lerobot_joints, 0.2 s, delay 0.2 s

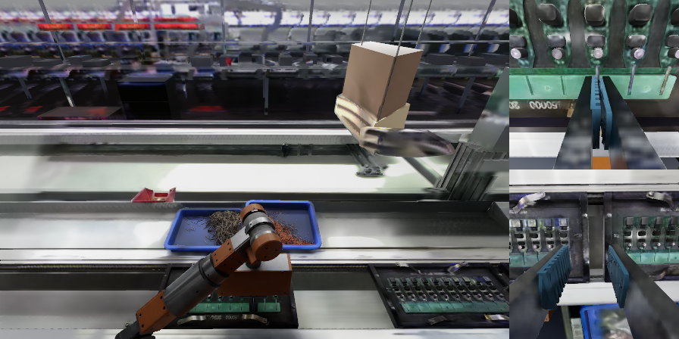R joints 134 -47 -58 -91 21 137 -34, 394 -682 111, 26 0 -96, 0 -100 0, 33. L joints -122 -115 148 -93 -20 128 -73, 381 3 15, 0 0 -100, 0 -100 0, 1. Torso joints 65. Base. Camera 53 2 607, 85 -1 -53, -1 -100 0
{"right_j1.pos": 134.0, "right_j2.pos": -47.2, "right_j3.pos": -58.1, "right_j4.pos": -90.6, "right_j5.pos": 21.5, "right_j6.pos": 136.7, "right_j7.pos": -33.8, "right_grip.pos": 38, "left_j1.pos": -122.3, "left_j2.pos": -114.6, "left_j3.pos": 148.0, "left_j4.pos": -92.8, "left_j5.pos": -19.8, "left_j6.pos": 128.3, "left_j7.pos": -72.7, "left_grip.pos": 2, "t1.pos": 65.1, "forward.pos": 0.0, "left.pos": 0.0, "turn_left.pos": 0.0}

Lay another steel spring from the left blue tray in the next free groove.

{"right_j1.pos": 134.0, "right_j2.pos": -47.2, "right_j3.pos": -58.1, "right_j4.pos": -90.6, "right_j5.pos": 21.5, "right_j6.pos": 136.7, "right_j7.pos": -33.8, "right_grip.pos": 38, "left_j1.pos": -122.3, "left_j2.pos": -114.6, "left_j3.pos": 148.0, "left_j4.pos": -92.8, "left_j5.pos": -19.8, "left_j6.pos": 128.3, "left_j7.pos": -72.6, "left_grip.pos": 17, "t1.pos": 65.1, "forward.pos": 0.0, "left.pos": 0.0, "turn_left.pos": 0.0}
